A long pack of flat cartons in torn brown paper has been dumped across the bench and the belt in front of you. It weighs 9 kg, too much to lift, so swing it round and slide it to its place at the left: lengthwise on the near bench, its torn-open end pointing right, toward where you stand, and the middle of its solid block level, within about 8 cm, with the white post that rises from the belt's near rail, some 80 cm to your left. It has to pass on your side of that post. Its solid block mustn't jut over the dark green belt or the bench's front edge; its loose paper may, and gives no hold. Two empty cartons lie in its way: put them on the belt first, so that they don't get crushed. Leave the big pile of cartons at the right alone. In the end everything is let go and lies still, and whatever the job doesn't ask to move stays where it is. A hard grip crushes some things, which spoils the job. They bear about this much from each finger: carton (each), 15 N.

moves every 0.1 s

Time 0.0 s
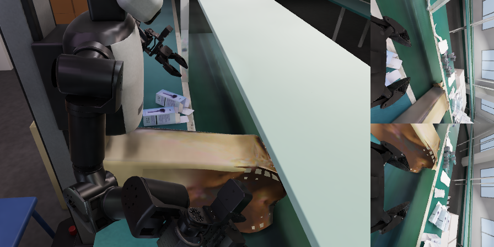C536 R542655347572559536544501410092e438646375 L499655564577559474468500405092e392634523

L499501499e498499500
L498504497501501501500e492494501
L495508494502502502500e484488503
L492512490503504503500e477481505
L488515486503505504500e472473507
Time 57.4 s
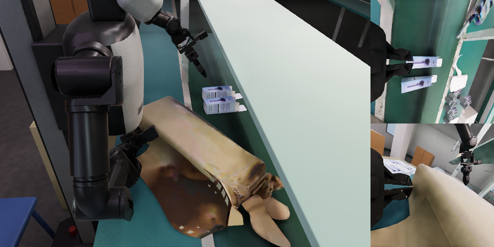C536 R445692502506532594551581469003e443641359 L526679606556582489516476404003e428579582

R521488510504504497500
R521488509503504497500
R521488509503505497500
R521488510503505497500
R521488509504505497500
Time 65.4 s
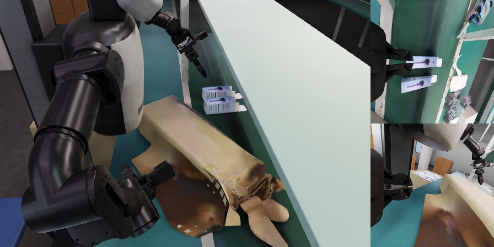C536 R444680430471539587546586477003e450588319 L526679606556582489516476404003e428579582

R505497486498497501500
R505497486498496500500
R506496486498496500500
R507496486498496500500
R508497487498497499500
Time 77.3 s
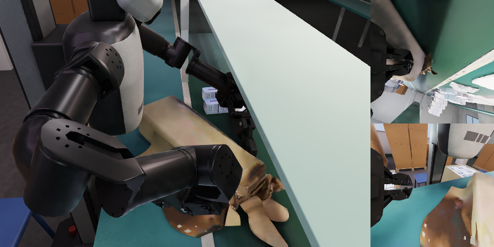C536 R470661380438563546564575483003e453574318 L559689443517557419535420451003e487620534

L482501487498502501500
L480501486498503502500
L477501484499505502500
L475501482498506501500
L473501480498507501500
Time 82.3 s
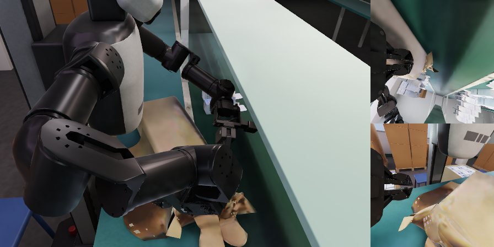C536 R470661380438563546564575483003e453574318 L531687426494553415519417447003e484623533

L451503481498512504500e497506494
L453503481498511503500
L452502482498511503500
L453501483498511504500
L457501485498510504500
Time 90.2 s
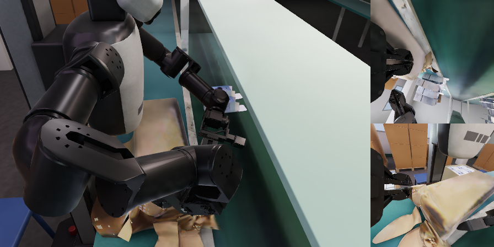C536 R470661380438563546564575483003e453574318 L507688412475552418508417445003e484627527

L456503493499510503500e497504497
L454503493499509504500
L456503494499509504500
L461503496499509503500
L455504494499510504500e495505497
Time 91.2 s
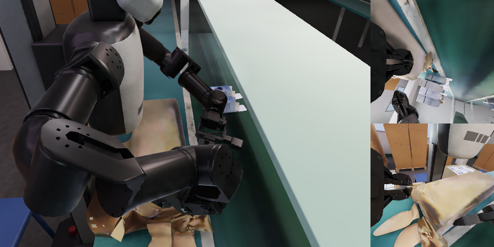C536 R470661380438563546564575483003e453574318 L503688411473552419506417445003e483627527

L459503495499509504500
L459503496499509504500
L458502496499509503500
L457502496499509503500
L458502497499509504500
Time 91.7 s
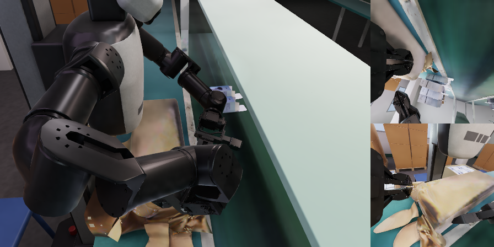C536 R470661380438563546564575483003e453574318 L501688411472552419505417445003e483627527

L462502498500508504500
L456504496500509504500e497504498
L463504496499508504500
L500500500500500500500
hold
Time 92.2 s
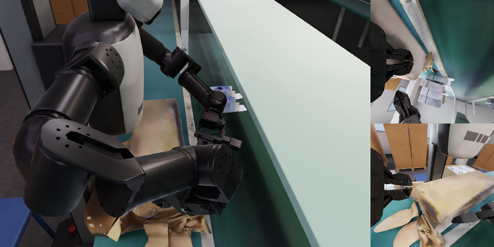C536 R470661380438563546564575483003e453574318 L501688411472552419505417445003e484627527

L497500499
L496501500
L496501500
L496501500
L496501500
L496501500
L497501500
L497501500
L497501500
L497501500
L499502503e500500501
L505504510499499498500e499498507
L515507521499497495500e498495515
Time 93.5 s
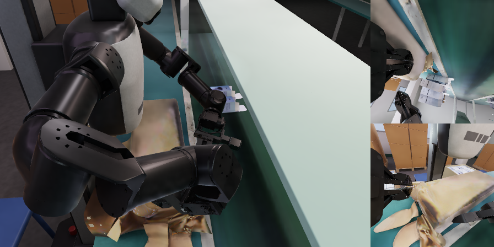C536 R470661380438563546564575483003e453574318 L501689413473551418504416446003e483626530

L527510534500495493500e496492523
L536509545500494491500e495489528
L541507556500493489500e492486534
L542504565500493487500e489482539
L541500573500494485500e487479541
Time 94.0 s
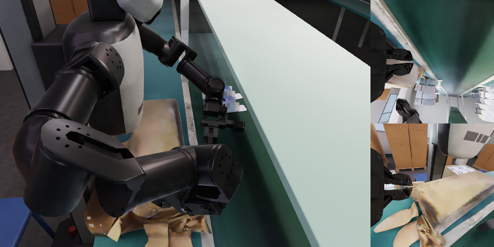C536 R470661380438563546564575483003e453574318 L518693439490553416493415447003e479620545

L538496580500496485500e484476541
L533491585501497485500e481473540
L526487588502498485500e477471540
L518483588502500486500e475470537
L511479588503501487500e473469534
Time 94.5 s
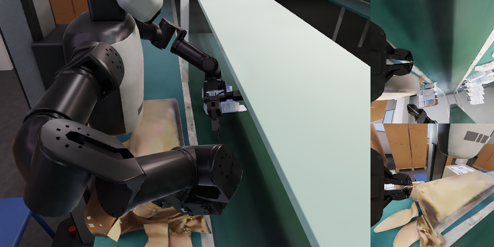C536 R470661380438563546564575483003e453574318 L529689481503555416473420447003e469606564

L505476585504502489500e472468530
L498475579505502491500e472469526
L493475572505503492500e472471522
L489475564504503493500e474474517
L489477554504503495500e477477513
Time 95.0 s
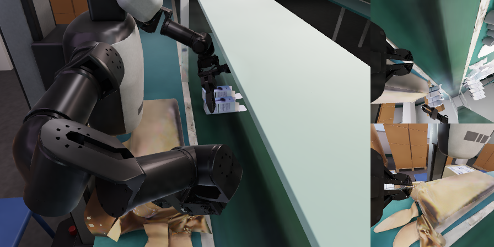C536 R470661380438563546564575483003e453574318 L525678517505560420459428444003e457593576

L489480543504502497500e481481510
L492484531503501498500e486486506
L496489519e491492504
L501494508e497497501
L502497502
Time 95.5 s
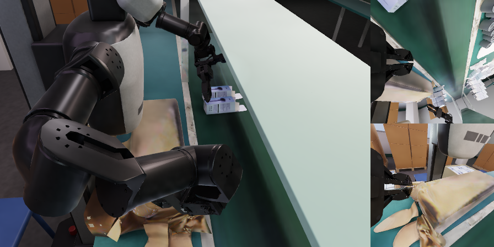C536 R470661380438563546564575483003e453574318 L522673528505562422457431442003e451587579

L502498501
L502498501
L502498501
L502498501
L502499501
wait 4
R503507501501501500500e502504500
R509524502502502500500e508517502
R514545502502503501500e516531506
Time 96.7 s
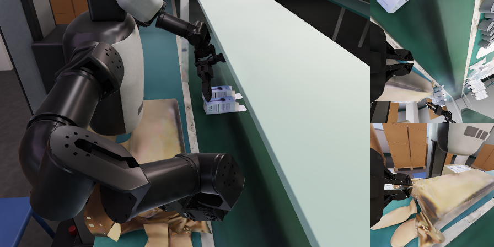C536 R473668381439562548564575484003e455578319 L523673528506562422456431442003e451587579

R514560501500502502500e524539510
R511565498498500502500e528538514
R506556495497498502500e526530515
R503537494496498502500e518518511
R501516497e508507505
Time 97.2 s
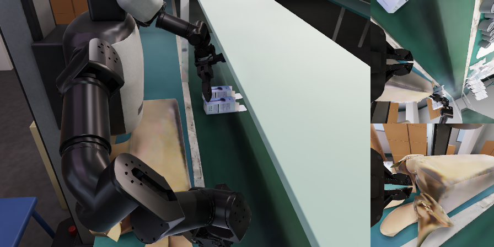C536 R477692380436562545562577482003e466593324 L522673528506562422456431442003e451587579

R501503499
hold
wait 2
R500501501
R499501503
R499500504501501499500
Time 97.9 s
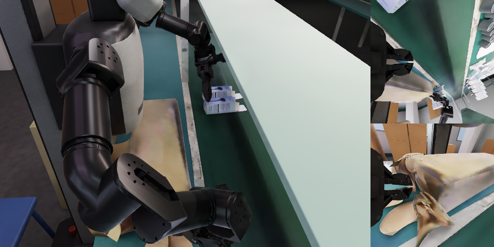C536 R477693380436563545562576482003e466593324 L523673528506562422456431442003e451587579

R499499505
R499500504
R499500506
R499500505
R499500505
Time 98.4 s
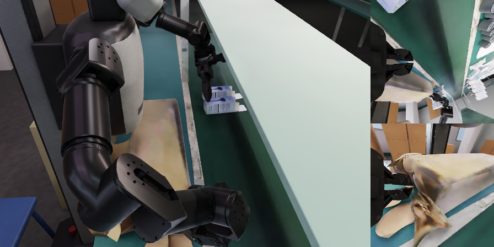C536 R477693382437563546562576482003e466593324 L523673528506562422456431442003e451587579

R499500505
R499499506
R499500504
R500500505
R499500506
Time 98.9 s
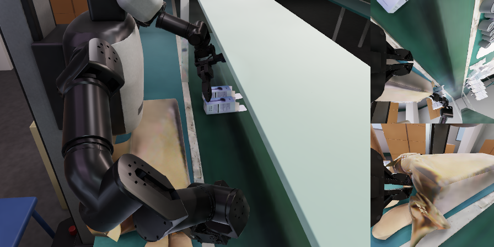C536 R477693384437563546562576481003e467594325 L523673528506562422456431442003e451587579

R499499506
R499499504
R500500505
R500500506
R499500506
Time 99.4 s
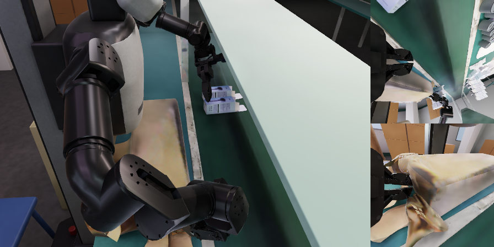C536 R477693386437563546562576482003e467594325 L523673528506562422456431442003e451587579

R500500504
R500499505
R499499506
R499499508
R499499508
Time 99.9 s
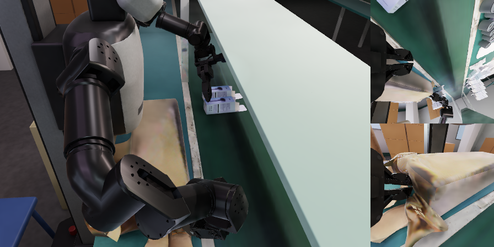C536 R477694386437563545562576480003e468594325 L523673528506562422456431442003e451587579

R500500500500500500500
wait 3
R500495503
R499491506
R499489511501500501500
R498489516
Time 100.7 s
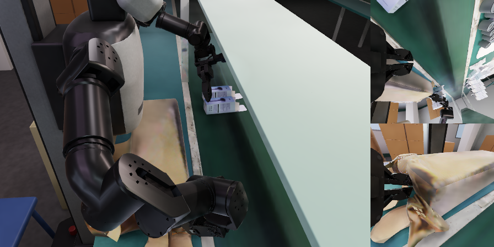C536 R476692385438565544562575477003e467594325 L523673528506562422456431442003e451587579

R497490519504499502500
R497489523505499502500
R497489524506499502500
R498489526507499501505
R498488527507499501505
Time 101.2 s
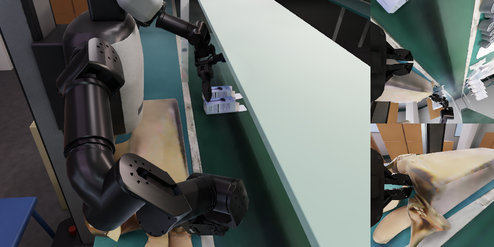C536 R476692385438565543560575474002e468594325 L523673528506562422456431442003e451587579

R498487527507499502505
R498487527507499502505
R497486528508499502505
R497486528508499502505
R497486527508499502505
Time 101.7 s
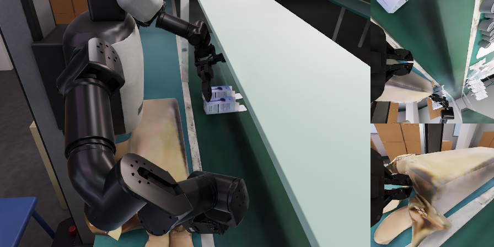C536 R477692387438565544560575472001e468594325 L523673528506562422456431442003e451587579

R496486528508499502505
R496486528508499502506
R496486528508498502506
R495485529508498503506
R495485529508499503506
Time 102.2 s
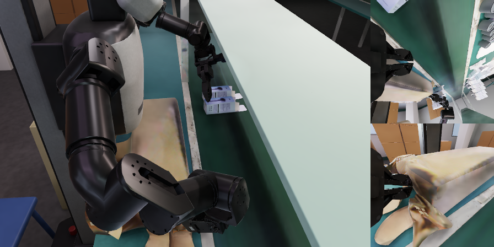C536 R477692388438565544559576471000e469594326 L523673528506562422456431442003e451587579

R496484529508499503506
R495483532509499503506e505504503
R494484530509499503506
R494484530509499503506
R494485529508499503506
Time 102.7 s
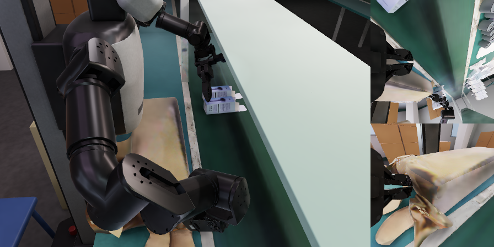C536 R477691388438564545558576470001e469595326 L523673528506562422456431442003e451587579

R492483535509499504506e505505504
R493485532509499503506
R492484532510499503506e504504503
R492485530509498503506
R490483538511498504506e505505504
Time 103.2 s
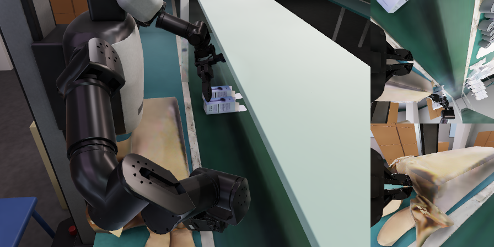C536 R477691389438564546556577469002e469595326 L523673528506562422456431442003e451587579

R490484538511498503505e505506504
R491486534509498502505
R486481554514498504505e508510507
R490488536509498503505
R488488543510498503500e507509506
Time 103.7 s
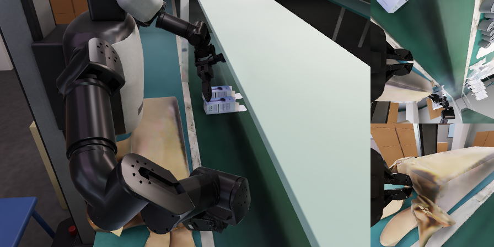C536 R477690389438564546555577467003e469595326 L523673528506562422456431442003e451587579

R487488544511498503500e507509506
R489489538510498503500
R500500500500500500500
R500500500500500500500
R501500500
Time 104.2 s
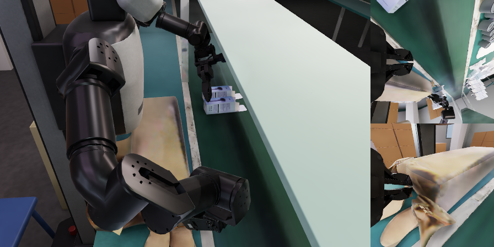C536 R477690390438563547554578467003e469595326 L523673528506562422456431442003e451587579

R501500498
R500501496
hold
hold
R500502498502498500500
R500503497503497499500
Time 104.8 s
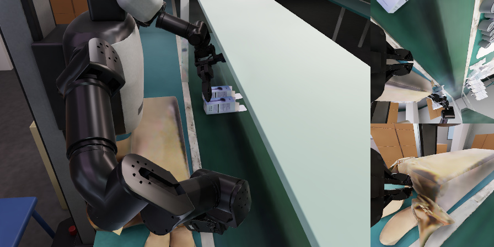C536 R477690389438562548555578470003e469595326 L523673528506562422456431442003e451587579

R499504496503497499500
R498503496504496499500
R499504495504496499500
R499504496503497499500
R498505498
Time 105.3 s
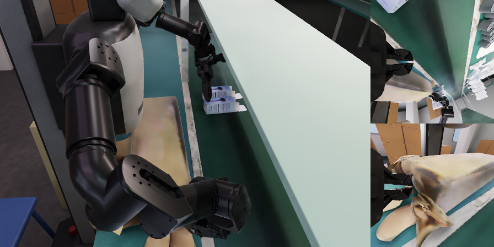C536 R477692388437561548559578478003e468595326 L523673528506562422456431442003e451587579

R498505500
R499505501
R499505502
R499505502
R499503501
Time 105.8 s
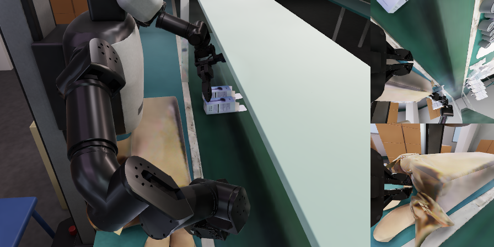C536 R477694388437561548559578478003e469596326 L523673528506562422456431442003e451587579

R499502500
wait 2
R499501502
R498502505500500501500
R496497510
R496493512500501501500
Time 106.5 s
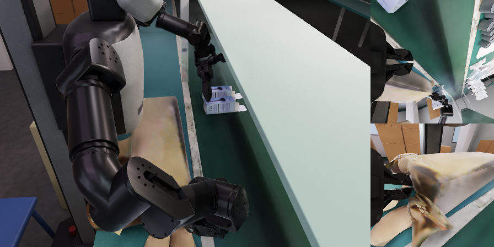C536 R476694390436560548557579478003e469597327 L523673528506562422456431442003e451587579

R497491513
R500490512501500501500
R499489516
R499489519503500501500
R499489521504500501500
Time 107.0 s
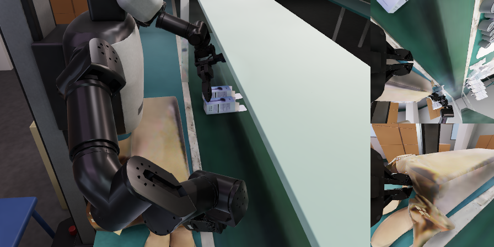C536 R475693391437562546556578472003e470597327 L523673528506562422456431442003e451587579

R499489523506500501500
R499489524507500501500
R499488524507499501500
R500487524507499502500
R500487525507499502500
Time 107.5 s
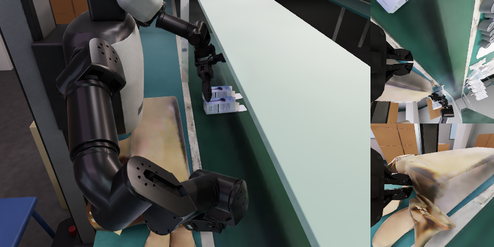C536 R475693391437562546555578470002e470597327 L523673528506562422456431442003e451587579

R500486526507500501500
R500486526507500501500
R500485526508499501505
R499484532508499502500e505504504
R499486530508499501500
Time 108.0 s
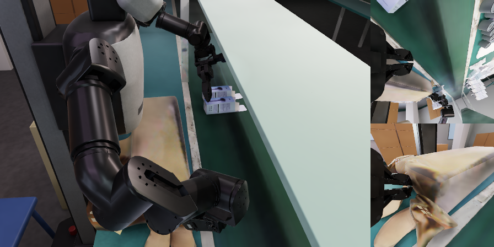C536 R475693391437562546554578468002e470597327 L523673528506562422456431442003e451587579

R499486530509499501500
R499485528508499501505
R498485527508499502505
R498485528508499502505
R498484528508499502505
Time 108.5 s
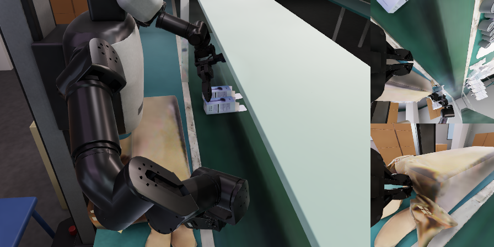C536 R476693393437562547553578468001e471597328 L523673528506562422456431442003e451587579

R498483529509499502506
R497484527509500502506
R497483529509500502506
R497484528509500502506
R497484527508499503506
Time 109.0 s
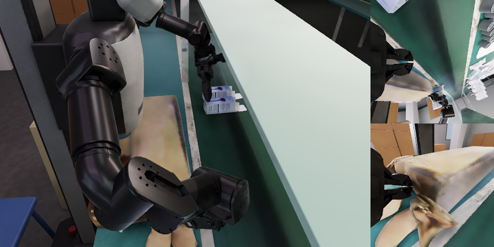C536 R476692393437562548552579467000e471598328 L523673528506562422456431442003e451587579

R497484527508499503506
R497483528509499503506
R497483528509499502506
R497481532510500503506e505503504
R496482530509500503506
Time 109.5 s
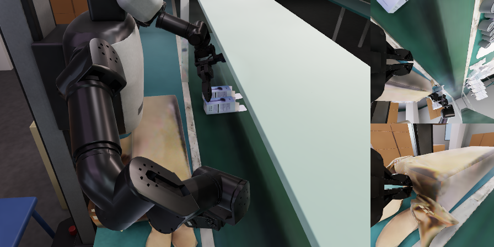C536 R476692394438561549551579466000e471598328 L523673528506562422456431442003e451587579

R496482529509499503506
R496482528508499503506
R496482528508499503506
R495482528509500503506
R495482528509500503506
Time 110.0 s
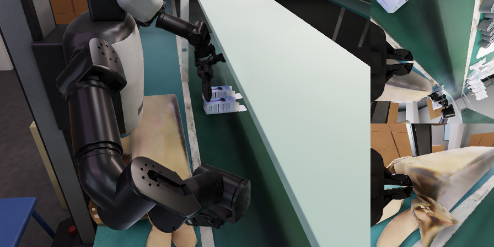C536 R476692395438561549550579465000e472598328 L523673528506562422456431442003e451587579

R495482528509500503506e504504503
R495482529508500503506
R494480533510499504506e505505504
R495483530509499503506
R494482531510499503506e504505504
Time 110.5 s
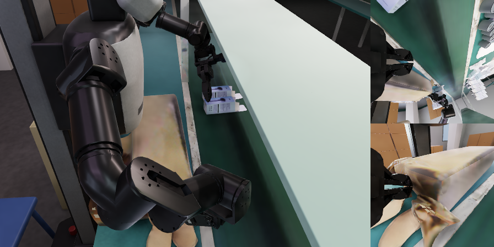C536 R476691396438560550549580464000e472598328 L523673528506562422456431442003e451587579

R494483529509499503506
R495483528509499503506
R495482528509500503506
R495482528509500504506
R495481527508500504506
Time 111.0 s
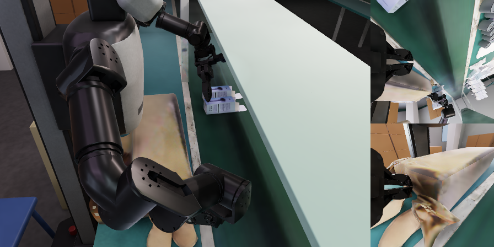C536 R476691397438560551548580464000e472599329 L523673528506562422456431442003e451587579

R494479531509500504506e505504504
R494482529509500504506
R494482529509499503506
R494482528509499503506
R495481528509499504506
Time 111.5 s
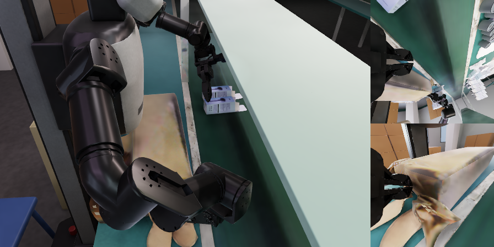C536 R476691398438560551546580463000e472599329 L523673528506562422456431442003e451587579

R495481528509500504506
R495481529509500504506
R495481528509500503506
R495481528509500503506
R494478534510500504506e504504504
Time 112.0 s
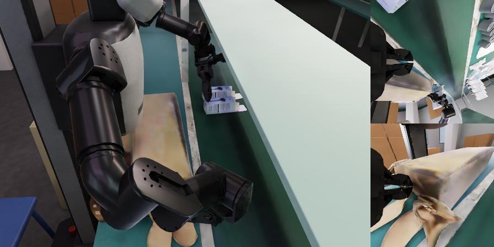C536 R476690399438559552544581462000e473600329 L523673528506562422456431442003e451587579

R495481531509500503506
R494480532509500503506e504504504
R494481531510499503506
R494480531510499503506e504503504
R494481530510499503506
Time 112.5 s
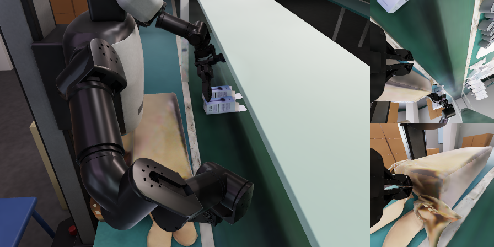C536 R476690400438558553543581461000e473600329 L523673528506562422456431442003e451587579

R495480529509499503506
R495480528509499503506
R495480528509500503506
R495479528509500504506
R496479528509500504506
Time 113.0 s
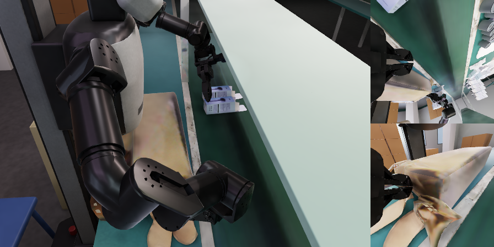C536 R476690401438558553542581460000e473600330 L523673528506562422456431442003e451587579

R495479528509500504506
R495479529510500504506
R495479529510500504506
R496478529509500504506
R496478529509500503506
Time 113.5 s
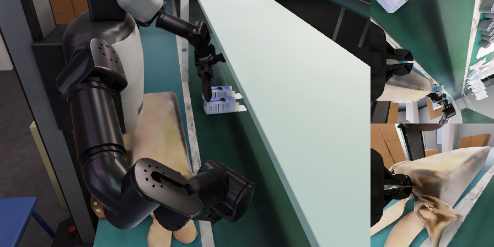C536 R476690401438557553541582460000e473600330 L523673528506562422456431442003e451587579

R496478529510500503506
R494476536510501504506e504504504
R494479532509500503506
R495479531510500503506
R495479529510500504506
